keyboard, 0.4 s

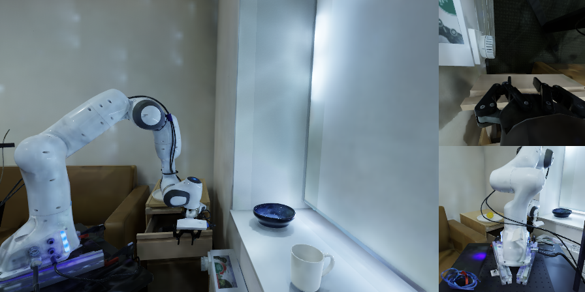R -167 617 1008, -15 98 12, -98 -14 -16, 60. Camera 719, 0 13 99, 100 0 0

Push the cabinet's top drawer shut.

> r1 w1
